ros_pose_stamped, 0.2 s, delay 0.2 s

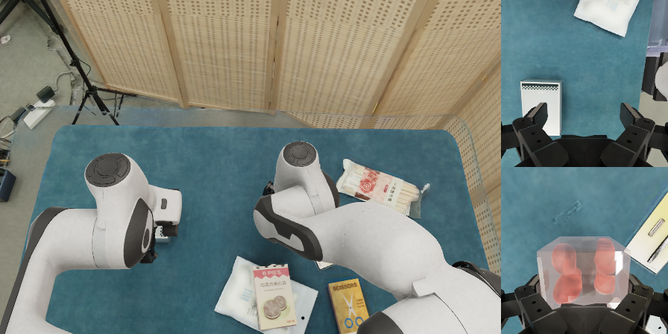R 459 -67 135, -1 -1 -100, -53 -85 1, 82. L 328 249 300, -2 -2 -100, -100 -3 2, 85. Camera 67 34 1179, 45 0 -89, 2 -100 1
right_pose: {position: {x: 0.4592, y: -0.0675, z: 0.1352}, orientation: {x: 0.960, y: -0.278, z: -0.003, w: 0.004}}
right_gripper: {position: 0.0823}
left_pose: {position: {x: 0.3278, y: 0.2494, z: 0.3002}, orientation: {x: 0.719, y: -0.695, z: -0.003, w: 0.015}}
left_gripper: {position: 0.0850}

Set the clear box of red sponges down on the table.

right_pose: {position: {x: 0.4857, y: -0.0002, z: 0.1265}, orientation: {x: 0.977, y: -0.215, z: -0.001, w: 0.001}}
right_gripper: {position: 0.0420}
